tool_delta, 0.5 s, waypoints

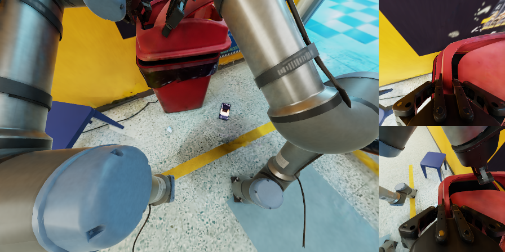R -85 193 467, -62 77 -13, -15 5 99, 13. L -214 224 590, -12 82 56, 98 2 19, 22. Camera 764, 0 90 43, 100 0 0

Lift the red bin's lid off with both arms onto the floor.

R366408386493502508487 L432684441494500508478
